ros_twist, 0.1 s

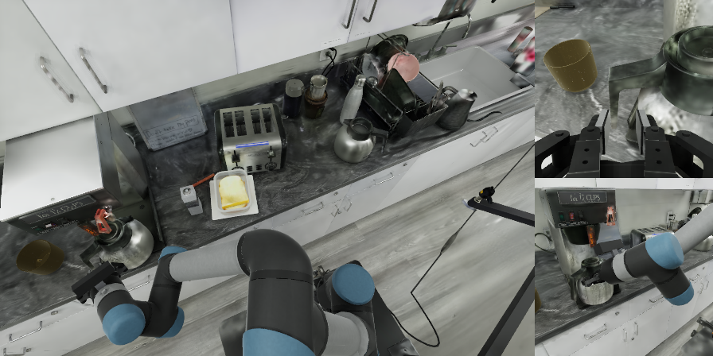R 722 -222 169, 52 -67 -53, -84 -53 -15, 24. Camera 282 77 989, -13 -50 -85, -97 26 0

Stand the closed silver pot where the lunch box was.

twist: {linear: {x: -0.006, y: 0.005, z: 0.015}, angular: {x: -0.04, y: 0.06, z: -0.03}}
gripper: {position: 0.024}
